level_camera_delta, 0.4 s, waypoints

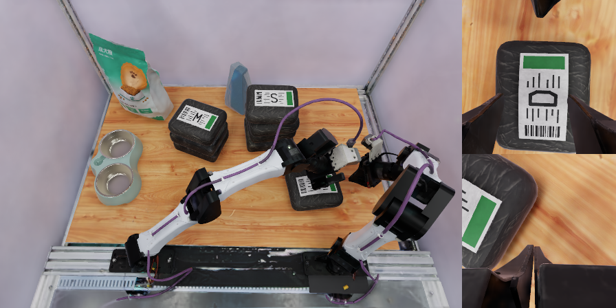R 405 875 422, -58 67 46, 77 27 58, 0. L 289 816 404, 72 68 13, 12 6 -99, 69. Camera 947, -1 86 51, 100 1 0

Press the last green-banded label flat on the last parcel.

R500500500500500500500 L493535497499502508460
